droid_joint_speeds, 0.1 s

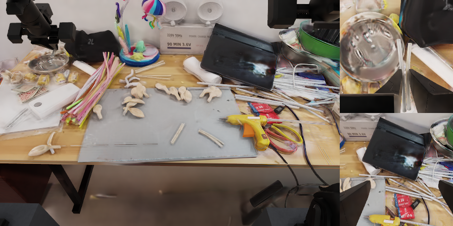R joints 1 70 73 -44 1 0, 351 -303 276, 75 0 -66, 1 -100 1, 86. L joints 5 129 115 -49 1 1, 546 359 106, 46 3 -89, 8 -100 1, 7. Camera -122 -27 456, 72 -1 -69, 1 -100 2

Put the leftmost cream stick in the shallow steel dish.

[0.00, 0.00, 0.00, 0.00, 0.00, 0.00, 0.00, 0.33, 0.16, 0.22, -0.05, -0.02, 0.05, 0.98]
